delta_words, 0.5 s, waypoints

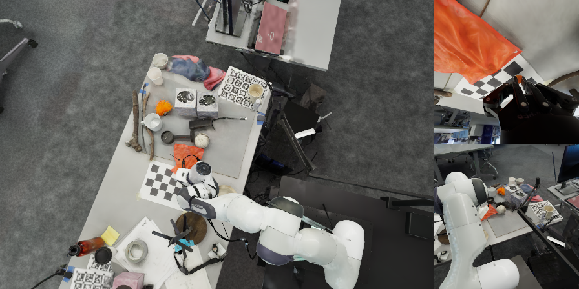R -182 1413 88, -35 91 -21, 49 -1 -87, 16. Camera 1437, 0 97 23, 100 0 0

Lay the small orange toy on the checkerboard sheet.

R left 4 down 6 away 14 tipaway 1 ccw 1 close 16
